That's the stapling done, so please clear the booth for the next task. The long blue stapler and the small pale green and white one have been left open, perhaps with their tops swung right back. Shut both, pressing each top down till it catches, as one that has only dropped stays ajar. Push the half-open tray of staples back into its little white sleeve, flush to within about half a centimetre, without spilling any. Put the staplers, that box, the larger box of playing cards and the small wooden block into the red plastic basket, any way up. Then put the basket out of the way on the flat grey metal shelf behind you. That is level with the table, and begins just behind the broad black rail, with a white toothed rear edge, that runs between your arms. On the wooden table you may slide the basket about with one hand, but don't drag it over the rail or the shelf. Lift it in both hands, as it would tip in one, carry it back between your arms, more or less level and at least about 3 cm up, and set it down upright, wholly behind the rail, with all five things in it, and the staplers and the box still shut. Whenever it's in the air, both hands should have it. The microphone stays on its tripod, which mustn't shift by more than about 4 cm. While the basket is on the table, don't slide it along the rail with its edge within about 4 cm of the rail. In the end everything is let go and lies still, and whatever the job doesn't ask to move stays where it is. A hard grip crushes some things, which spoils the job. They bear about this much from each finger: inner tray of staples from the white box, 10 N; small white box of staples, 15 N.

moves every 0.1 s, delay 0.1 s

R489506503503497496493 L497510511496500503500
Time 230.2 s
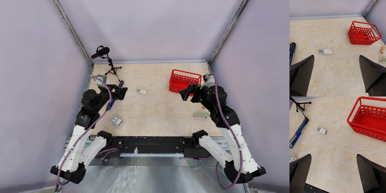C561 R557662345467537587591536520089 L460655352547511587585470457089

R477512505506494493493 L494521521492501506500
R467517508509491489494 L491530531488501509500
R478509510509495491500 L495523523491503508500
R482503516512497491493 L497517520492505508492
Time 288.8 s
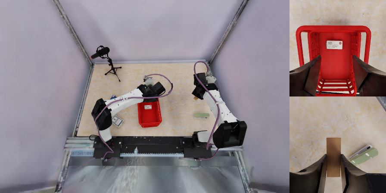C561 R589701361541579546576498436025 L500704356494581559600500509061

R474485492499496496490 L463474482497486499508
R470490494499495496490 L461476482498483497508
R462490496499492496490 L456477480498481496506
R470490498500494497490 L462480482499484497500
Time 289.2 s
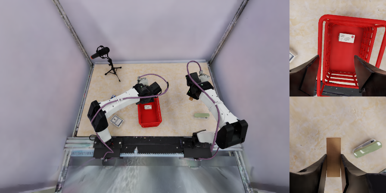C561 R578697359537579548582496443025 L491700351487583554598502520068

R471491499501495497490 L459486480498483498505
R470493499501495496490 L458491478497482498505
R460493499501492496490 L453495475496480498500
R468494500501494496490 L460493479496484498500
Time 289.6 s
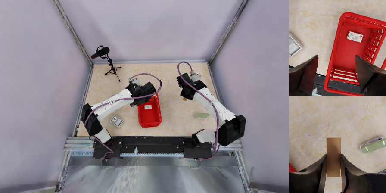C561 R566697358533579551588495452025 L482697347482584551594500534073

R470493500502494497490 L461492478496484497516
R470492500502494497490 L461494477496483497516
R461491501503491497490 L457498473494481497512
R468492501502493497490 L464497475495484497500
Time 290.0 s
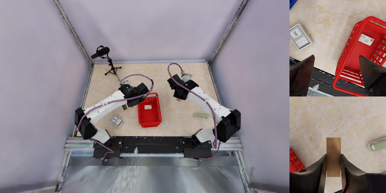C561 R555697358528580554592494462025 L471696343476585546588499547088

R468494501502493496490 L464500475495484496500
R468493501502493496490 L463505473495484496500
R460492501503491496490 L458510471494482496500
R468493500503493497490 L467506475494485497500
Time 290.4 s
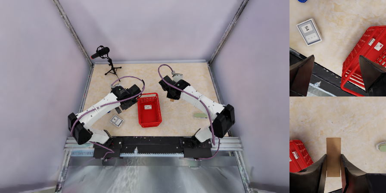C561 R543697358523580556596493472025 L460697338472587540581499559088

R469494500503493497490 L470511476495485496500
R468493501503493497490 L471518476495486496500
R459492502503491497490 L466527474494484496500
R466493501503492497490 L475519480497487495500
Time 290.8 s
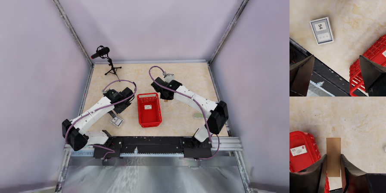C561 R531697358517579558598492482025 L450702332467589532572501570088

R468494500502492496490 L481520485498488494500
R468493500502491496490 L484526486499489494500
R461492501503489496490 L481532486498488495500
R467494500502490496490 L485526488498491495500
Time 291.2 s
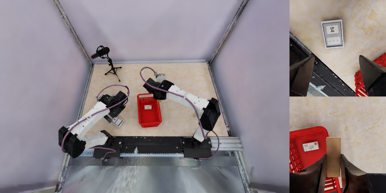C561 R519697358512579560599492490025 L442710327465590526563502578088

R472495499502490496490 L494522496500494495500
R477494500502492496490 L501520502500497495500
R478493500502492497490 L504521503500499496500
R479494498502493497490 L504518504500499496500
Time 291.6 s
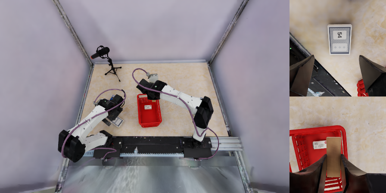C561 R510697359508579561600491499025 L438718326465591523557501582088

R484496497502494496490 L504515503
R487495498502495497490 L503513502
R489495498501495497490 L503511501
R490494498501495497490 L503510500
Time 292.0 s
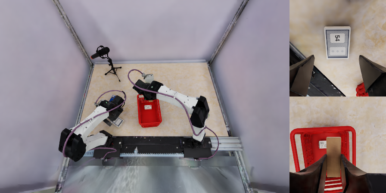C561 R505697358505579562600491503025 L438723327466591524557500582088

R489495498501495497490 L502510499
R489496497501495497490 L502510499
R491497496501496497490 L501508498
R495496496501497497490 L502504497
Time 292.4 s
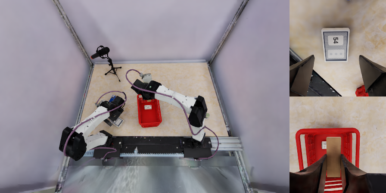C561 R502696359504578562599490506025 L438726328466591524557499582088

R497496497501498497490 L502502497
R499495497501498498490 L501501496497499499500
R499495498501498498490 L501501495497499499500
R499496497501498498490 L501501495497499499500
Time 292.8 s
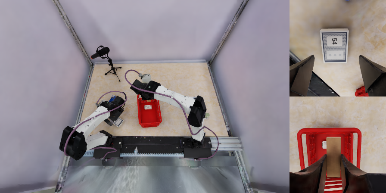C561 R501697359504578562599490507025 L439726328466591524557499582088

R499496498 L501500496
R499496499 L501499497
L500499498
R502500501
